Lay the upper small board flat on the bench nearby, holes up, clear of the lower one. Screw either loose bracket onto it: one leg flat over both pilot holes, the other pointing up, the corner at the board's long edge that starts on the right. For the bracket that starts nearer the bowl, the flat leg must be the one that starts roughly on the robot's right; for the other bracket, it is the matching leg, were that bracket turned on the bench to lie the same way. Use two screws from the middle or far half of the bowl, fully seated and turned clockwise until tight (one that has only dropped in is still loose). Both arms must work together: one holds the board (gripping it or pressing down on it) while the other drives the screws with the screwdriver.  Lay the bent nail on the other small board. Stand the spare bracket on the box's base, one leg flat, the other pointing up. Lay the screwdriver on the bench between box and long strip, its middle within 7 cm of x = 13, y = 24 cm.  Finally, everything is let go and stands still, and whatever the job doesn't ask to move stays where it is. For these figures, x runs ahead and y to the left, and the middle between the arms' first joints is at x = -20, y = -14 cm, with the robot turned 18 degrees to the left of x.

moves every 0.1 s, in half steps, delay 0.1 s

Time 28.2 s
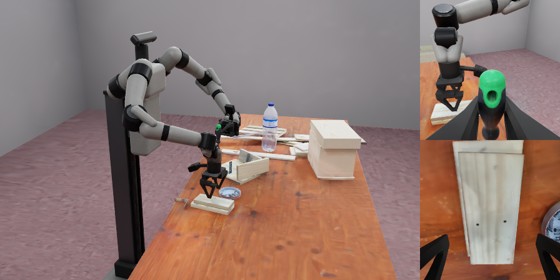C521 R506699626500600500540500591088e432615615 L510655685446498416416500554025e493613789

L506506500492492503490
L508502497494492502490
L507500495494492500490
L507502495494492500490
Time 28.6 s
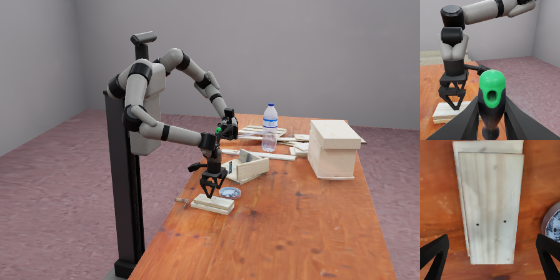C521 R506699626500600500540500591088e432615615 L510658686452492413412500548025e491617790

L505506496494494502490
L506504498494494502490
L506502498494494502490
L507502495494494500490
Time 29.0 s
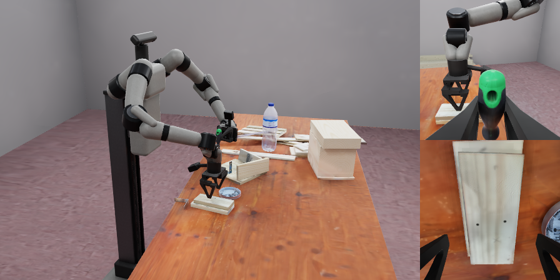C521 R506699626500600500540500591088e432615615 L510660686455488411411499545025e491620790

L507502495494494500490
L507500495494494500490
L508502497494494502490
L508502497496494501490
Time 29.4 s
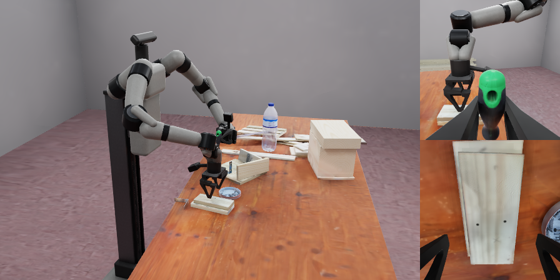C521 R506699626500600500540500591088e432615615 L510662686458484411409499543025e490623789

L505502496496494499490
L507502495494494500490
L505502496496496499490
L503498497
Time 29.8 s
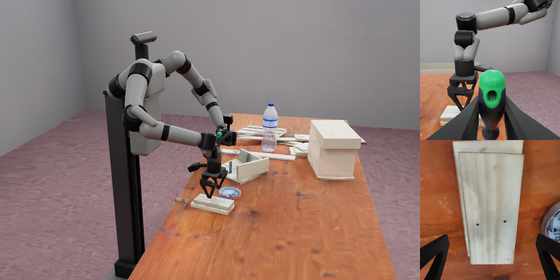C521 R506699626500600500540500591088e432615615 L511664686462480410408498539025e489625789

L506494498
L506492498
L506492498
L503494497
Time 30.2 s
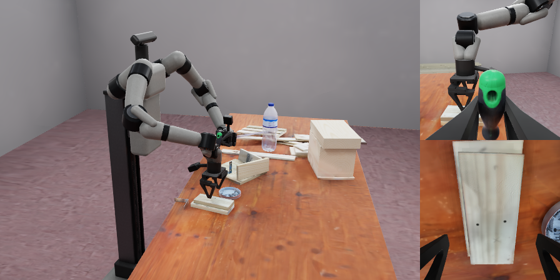C521 R506699626500600500540500591088e432615615 L511664686462480409408499539025e489626788

L504496499
L502496499
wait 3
L500504500
L500508500
L499510498
L498510501
L496512501
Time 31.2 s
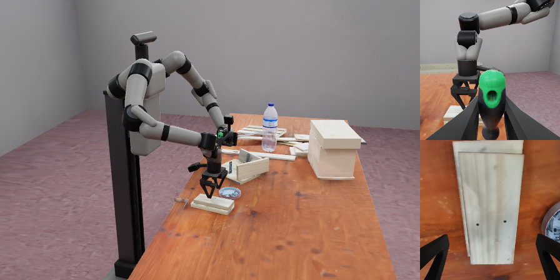C521 R506699626500600500540500591088e432615615 L512664685463480409407500538025e489627788

L494514500
L494514500
L494510500
L494510502
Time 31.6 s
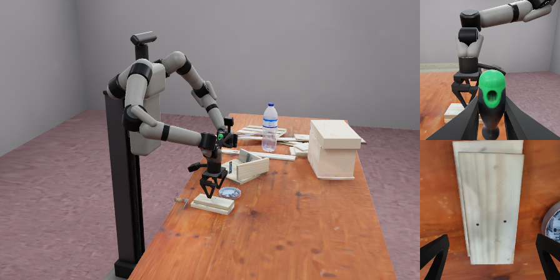C521 R506699626500600500540500591088e432615615 L512666685464480409407500537025e489628787

L494512502
L492514501
L492514501
L491516503
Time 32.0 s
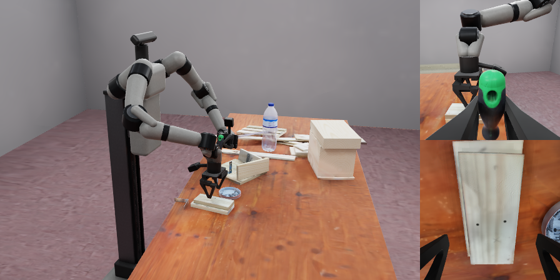C521 R506699626500600500540500591088e432615615 L513666685463480409407501537025e489629786

L491520505
L500500500500500500490
L500500500
hold
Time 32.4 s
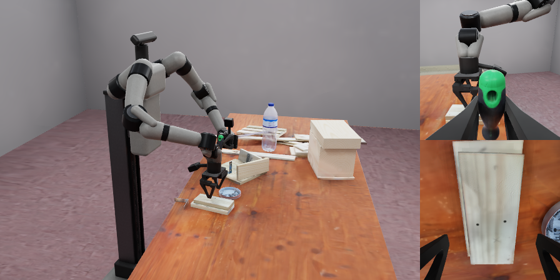C521 R506699626500600500540500591088e432615615 L513667685463479409407502537025e489630786

L499504503
L498504501501500502507
L498504501
L498504501
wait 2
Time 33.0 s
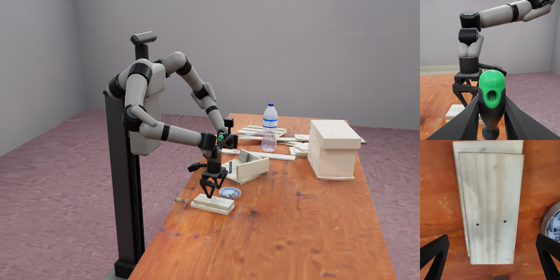C521 R506699626500600500540500591088e432615615 L513667685463479409407502537025e489629786

L500506500508502499500
L498512501518502498500
L501510504516500497500
L501510508523500492500
L500510506532500489500
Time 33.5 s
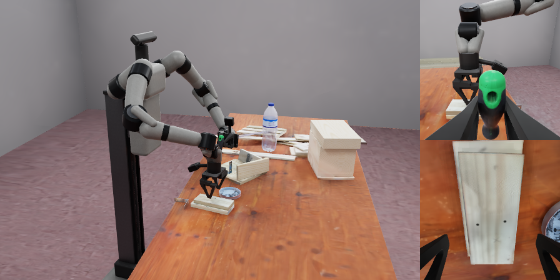C521 R506699626500600500540500591088e432615615 L513666684463487408407500538025e490625787

L500514511540502486500
L503512514539500484500
L500512513539500484500
L500512511538500487500
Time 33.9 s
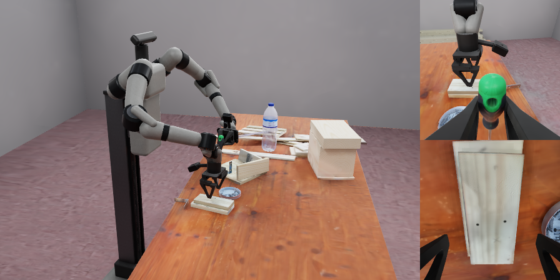C521 R506699626500600500540500591088e432615615 L513667684463513408407501538025e492613790

L502512512540500486500
L500512513539502484500
L500512513539502484500
L501512515538500487500
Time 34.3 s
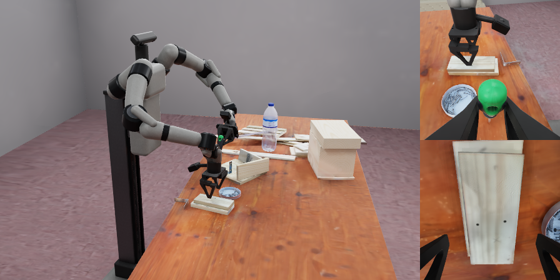C521 R506699626500600500540500591088e432615615 L513667684465539415408501538025e493601791

L501512515537500485500
L501512515539500484500
L500510513540500486500
L499510509538500487500
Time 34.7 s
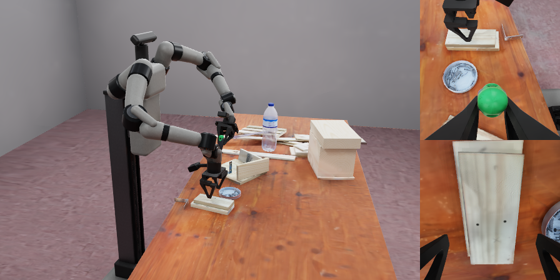C521 R506699626500600500540500591088e432615615 L514668686471563428407500537025e493591789

L495508504535502485500
L493508505535502485500
L493508505537502485500
L493508505538502487500
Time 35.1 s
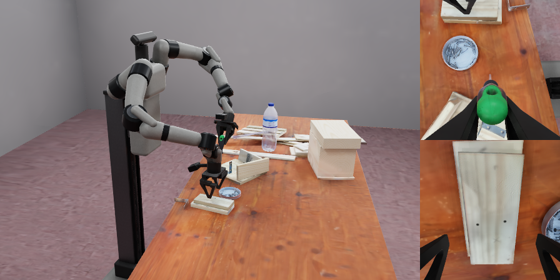C521 R506699626500600500540500591088e432615615 L515669687481584449407501536025e495583783

L490506501536502487500
L490506501536502487500
L487506500530504489500
L487506498525504493500
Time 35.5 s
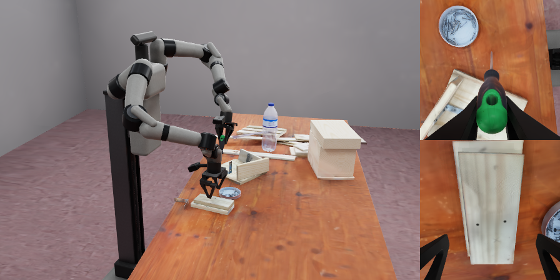C521 R506699626500600500540500591088e432615615 L515668687490595471407502537025e498579774

L491508503515502499500
L493508505
L492510507
L491508505
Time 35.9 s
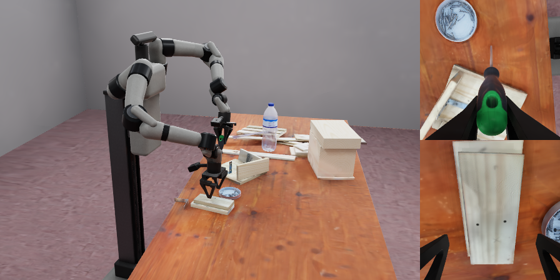C521 R506699626500600500540500591088e432615615 L515668687492597476407502538025e499578770

L491508505
L491508505
L491508505
L491508505
L491508505501500504490
L491508505
L491508505
L491508505
L491508505
L491498505
L491486505
L491464503
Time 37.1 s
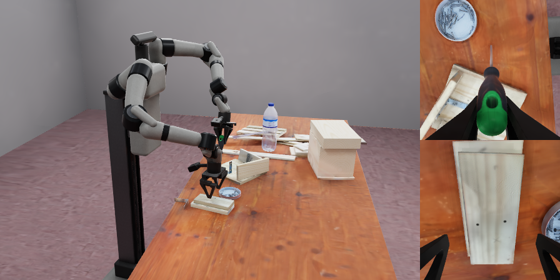C521 R506699626500600500540500591088e432615615 L514668687491597477407501538025e498577770

L496444501
L500448500
L503458497
L498480501
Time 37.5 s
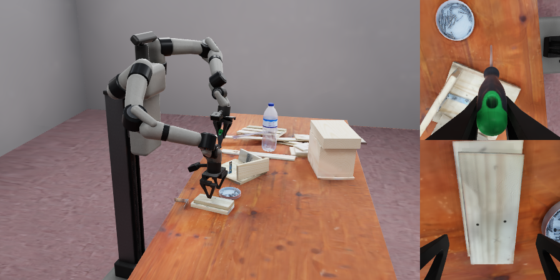C521 R506699626500600500540500591088e432615615 L514660688491597478407500538025e497573771

L497490499
L497494499
L497494499
L497494499
L497494499
L499494498
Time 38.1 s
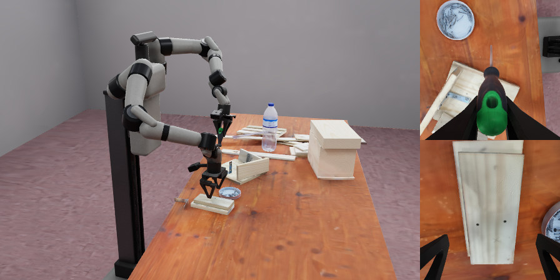C521 R506699626500600500540500591088e432615615 L514660688491597478407500538025e496572772

L500496500
hold
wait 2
L498496505502502499490e496492499
L494490519504508494490e484470502
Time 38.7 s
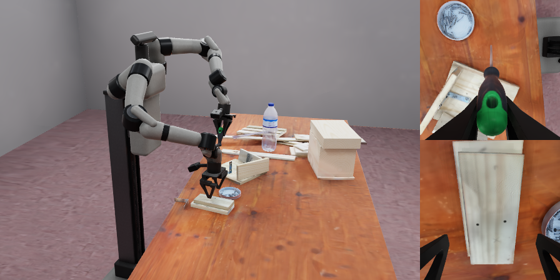C521 R506699626500600500540500591088e432615615 L514658688491597478408500538025e495569772

L493480539509516490490e465446508
L487472560513522489490e446428515
L494462572514524485490e430420518
L491460584516522486490e416422521
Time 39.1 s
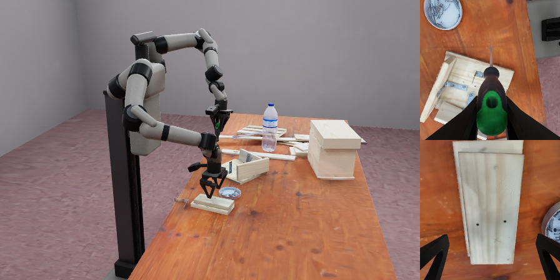C521 R506699626500600500540500591088e432615615 L511655698493599486413501549025e488561774

L491460584517518488490e414432520
L490462574513516489490e418446521
L491470558510512492490e432462518
L496482537507508495490e457478511
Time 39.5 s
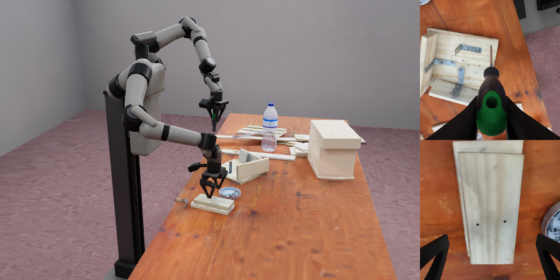C521 R506699626500600500540500591088e432615615 L507648715499600498420500559025e472548778

L501492515e482492504
hold
hold
hold
